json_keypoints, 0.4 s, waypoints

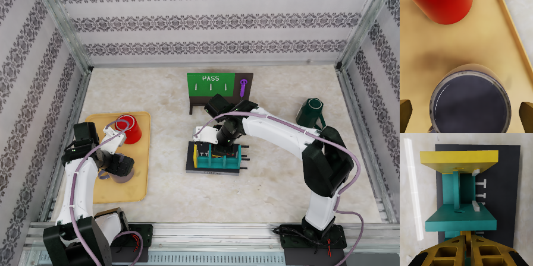R 258 -4 111, 4 30 -95, 100 -5 2, 4. L 225 337 105, 42 -6 -91, -33 -94 -9, 92. Camera -185 17 963, 51 3 -86, 1 -100 -3
{"right": {"points": [253.9, -40.6, 225.4, 246.2, -3.7, 110.8, 270.0, -4.9, 111.3]}, "left": {"points": [174.9, 343.7, 213.6, 206.4, 284.1, 99.6, 243.7, 389.4, 110.1]}}

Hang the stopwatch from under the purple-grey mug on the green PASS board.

{"right": {"points": [252.7, -40.6, 293.6, 246.1, -5.3, 178.6, 266.0, -6.0, 179.0]}, "left": {"points": [160.2, 336.4, 234.7, 199.2, 275.5, 123.5, 239.2, 380.2, 137.6]}}
